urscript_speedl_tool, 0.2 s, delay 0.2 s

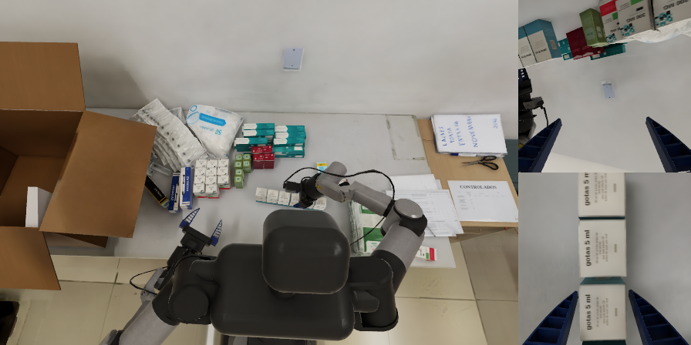R 158 1149 384, -34 94 5, 15 0 99, 58. L -212 1031 272, 41 15 90, -88 -20 43, 96. Camera 1218, -1 91 41, 100 1 0

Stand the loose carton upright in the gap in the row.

speedl(in_tool([0.020, -0.004, -0.053, 0.00, 0.00, 0.00]), a=5) # right
rq_move(89) # right
speedl(in_tool([0.000, 0.000, 0.000, 0.00, 0.00, 0.00]), a=5) # left
rq_move(15) # left
